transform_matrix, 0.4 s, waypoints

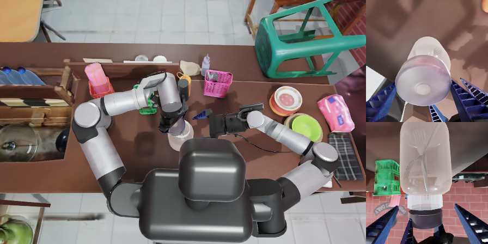R 323 -8 186, 0 87 -50, -100 0 0, 102. L 329 81 228, -1 -2 -100, 75 -66 1, 89. Camera -18 41 1144, 37 0 -93, 2 -100 1
right matrix: -0.004 -1.000 0.000 0.323 -0.496 0.002 0.868 -0.008 -0.868 0.003 -0.496 0.186; gripper: 0.102
left matrix: 0.659 0.752 -0.005 0.329 0.752 -0.659 -0.018 0.081 -0.017 0.008 -1.000 0.228; gripper: 0.089

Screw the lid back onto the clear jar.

right matrix: -0.005 -1.000 0.000 0.323 -0.497 0.003 0.868 -0.008 -0.868 0.004 -0.497 0.186; gripper: 0.103
left matrix: 0.705 0.709 0.005 0.329 0.709 -0.705 -0.001 0.054 0.003 0.004 -1.000 0.227; gripper: 0.072
